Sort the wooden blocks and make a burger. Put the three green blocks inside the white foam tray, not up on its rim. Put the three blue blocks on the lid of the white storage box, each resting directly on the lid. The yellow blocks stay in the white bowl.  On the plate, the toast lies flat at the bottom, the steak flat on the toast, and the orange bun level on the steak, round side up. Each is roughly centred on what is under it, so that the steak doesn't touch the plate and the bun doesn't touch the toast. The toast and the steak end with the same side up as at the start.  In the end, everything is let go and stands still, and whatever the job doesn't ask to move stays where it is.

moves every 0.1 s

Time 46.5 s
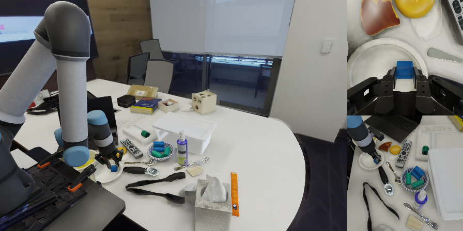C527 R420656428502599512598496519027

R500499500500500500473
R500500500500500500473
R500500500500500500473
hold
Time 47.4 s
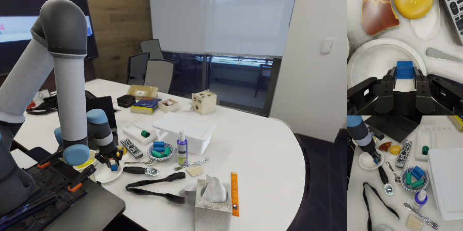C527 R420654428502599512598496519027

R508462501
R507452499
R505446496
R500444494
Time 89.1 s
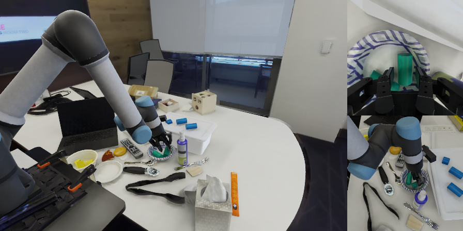C527 R483651453528596502595473482038

R502505501
R501504500
R501504500
R501504500
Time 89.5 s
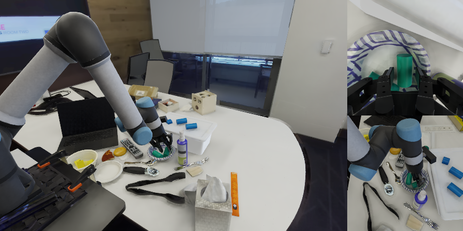C527 R484653453528596502595473482038

R501504500
R501504500
R501503500
R501503501
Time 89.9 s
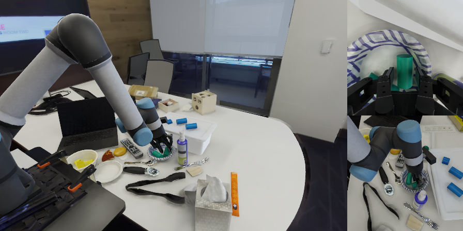C527 R484654453528596502595473482038

R501503500
R501504500
R501504500
R501503501
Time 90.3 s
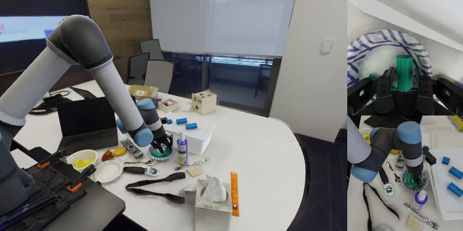C527 R484655453528596502595473482038

R501503500
R500503500
R500503500
hold
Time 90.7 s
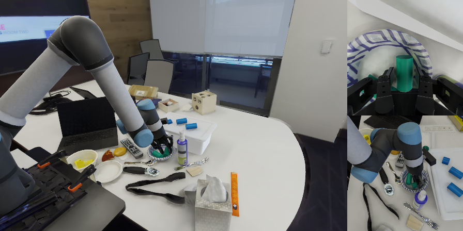C527 R484656453528596502595473482038

hold
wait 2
R500500500501500500462
R500500500501500500462
R499500500500500500463
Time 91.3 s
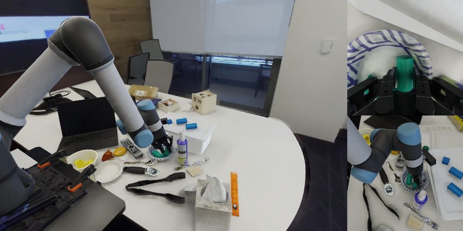C527 R484656453528596502595473481027

R499499500500500500473
R499499500500500500473
R500499500500500500473
hold
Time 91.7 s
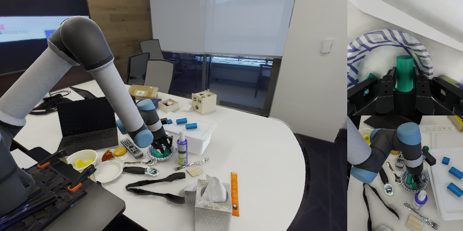C527 R484656453528596502595473482027

hold
hold
hold
R500489501
R500470501
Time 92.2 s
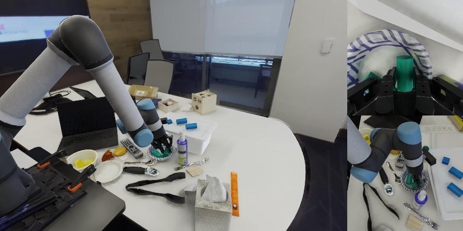C527 R484654453528596502595473482027

R500462500
R500474500
R500492500
hold
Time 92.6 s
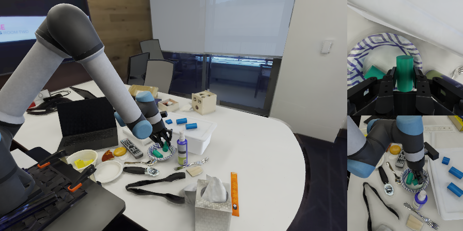C527 R484646453528596502595473482027

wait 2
R491494503499496501490
R467480512497484504490
R438463520494470507490
R417453522493461509490
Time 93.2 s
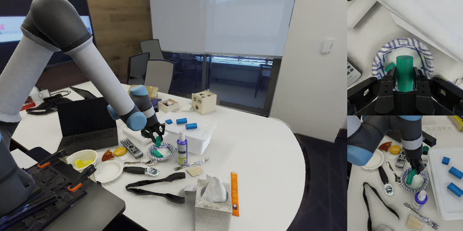C527 R470638458521598503598479506027

R417455516494462509490
R439468509496472507490
R471485503498486503490
R492496501499496501490
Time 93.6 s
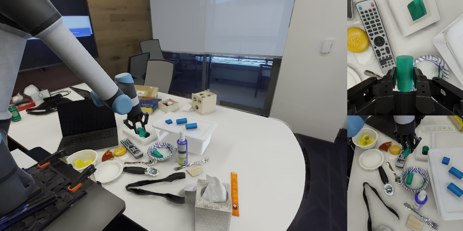C527 R451627461513599504592487536027

R499500500
hold
hold
R500503510500498500490
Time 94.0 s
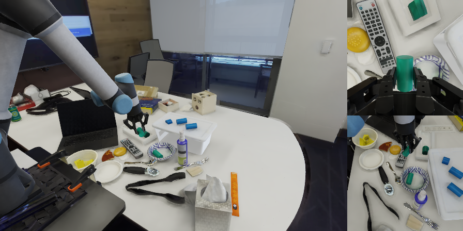C527 R451627461512599504592487536027

R498511536499490502490
R491521569497481505490
R481530594495473507490
R470534598494472507490
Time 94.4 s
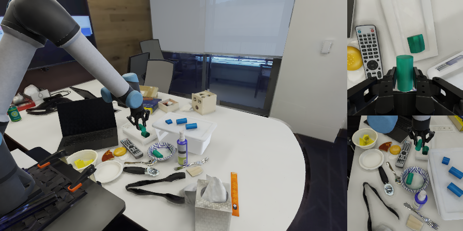C527 R447635487506600502581494558027

R466534586495474506490
R472525557497482505490
R485513526499492503490
R495505506
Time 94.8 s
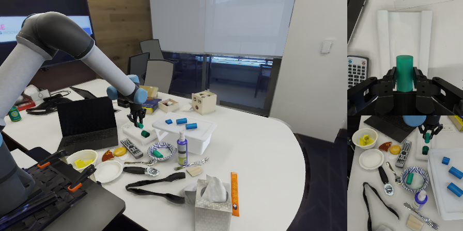C527 R439642506500600500568500573027

hold
hold
hold
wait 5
R500505500
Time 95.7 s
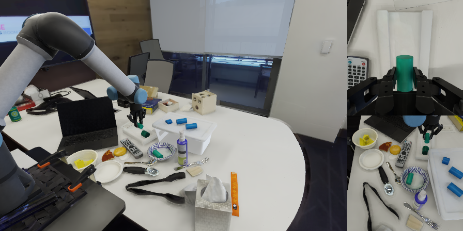C527 R439642506500600499569500573027

R500509500
R501510500
R501509500
R501508500
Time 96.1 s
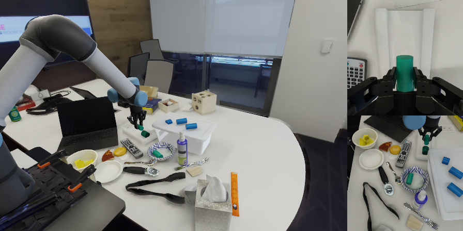C527 R439646506500600499569501573027

R501508500
R501507500
R501506500
R501506500
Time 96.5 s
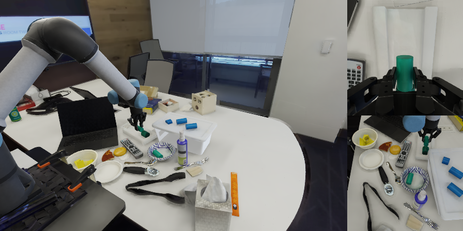C527 R439649506500600499569501573027

R501505500
R501505500
R501504501
R501504501
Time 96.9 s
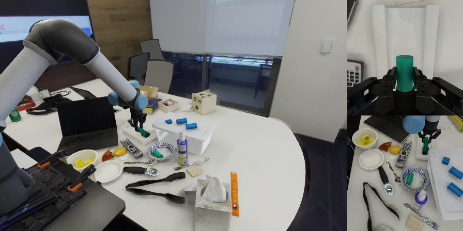C527 R439650506500600499569501573027

R501503501
R501503500
R501503500
R501503500
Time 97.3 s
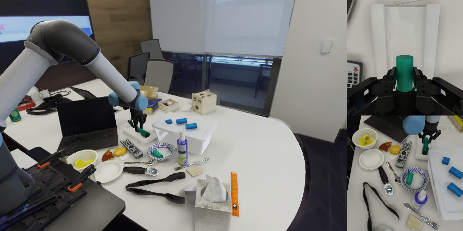C527 R439651506500600499569501573027

R501503500
R501503500
R501503500
R501502500
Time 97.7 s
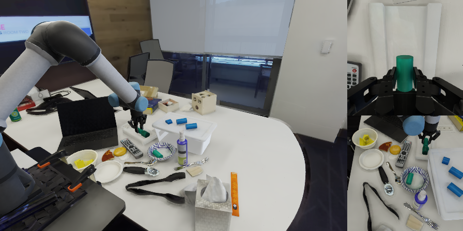C527 R439652506500600499569501573027

R501502500
R501502500
R501503500
R501503501
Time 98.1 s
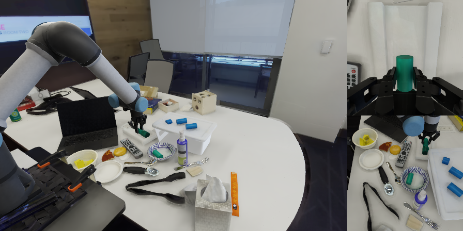C527 R439653506500600499569501573027

R501502501
hold
hold
hold
R501499500500499500514
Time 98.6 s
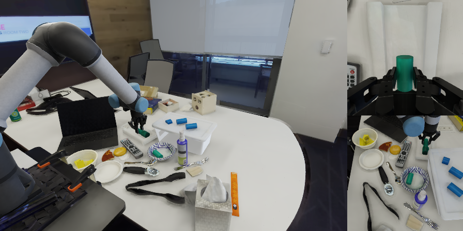C527 R439654506500600499568500573027

R501499500500499500511
R501499500500500500511
R501499500500500500505
hold
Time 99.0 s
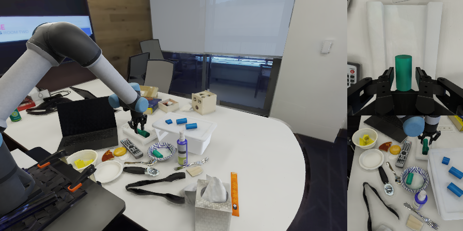C527 R439654506500600499568501573038

hold
hold
hold
R500487500
R500464500
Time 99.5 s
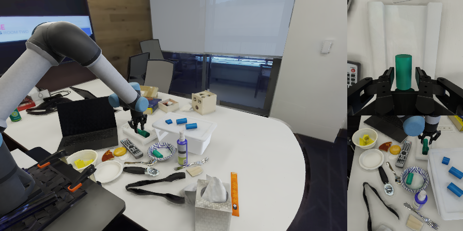C527 R439651506500600499568501573038

R500455500
R500470500
R500490499
hold
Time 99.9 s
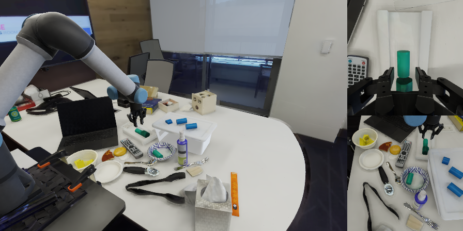C527 R440642506500600499568501573038

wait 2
R503498487499501500500
R511495454498504502500
R517491415496506504500
R515488391495508505500
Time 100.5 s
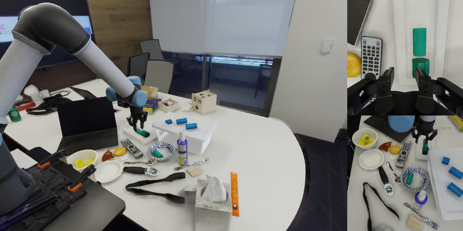C527 R443640486496600496572505570038

R506488395496507505500
R500492424497506504500
R499496464499503502500
R500499492
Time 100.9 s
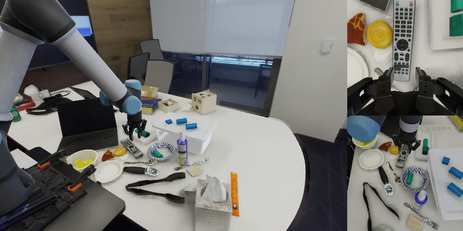C527 R443637462492599493576511564038

hold
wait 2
R533508492499501501500
R592525471498503502500
R616534458498504503500
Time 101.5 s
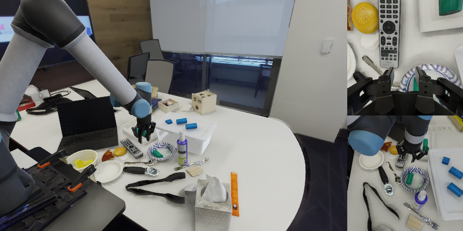C527 R455640458491599492576512563038

R575524468499502502500
R522509488
R499502499
hold
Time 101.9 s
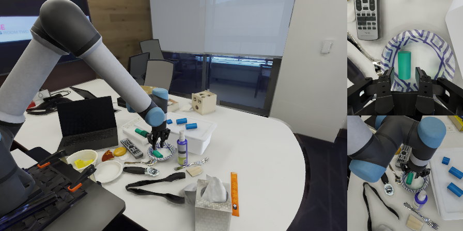C527 R474646450489599492577514562038

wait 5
R500504500
R500508500
R499509500499500500500
R499508500
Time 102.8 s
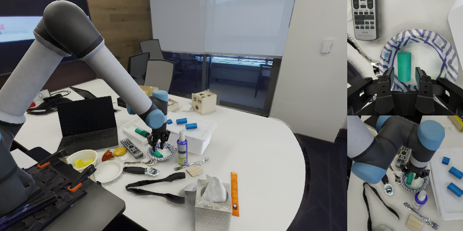C527 R474649450489599491577514562038

R499508500
R500508500
R500507500
R499506500
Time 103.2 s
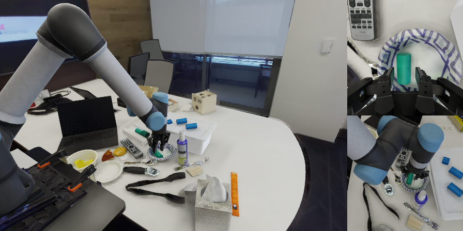C527 R473651450489599491577515562038

R499505500
R499505500
R499505500
R499505500
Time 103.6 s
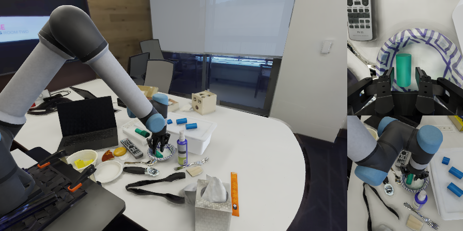C527 R473653450489599491577515562038

R499504500
R499503500
R499503500
R499503500
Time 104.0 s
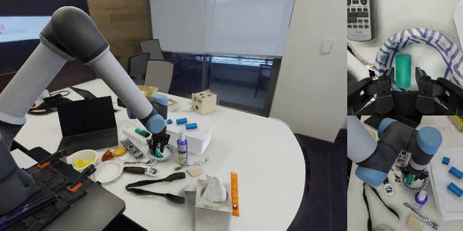C527 R473654450489599491577514562038

R499503499
R499503499
R499503499
R499504500
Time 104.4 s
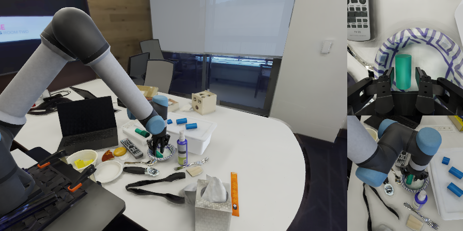C527 R473655450489599491577514562038

R499503499
R499503499
R499503499
R499503500
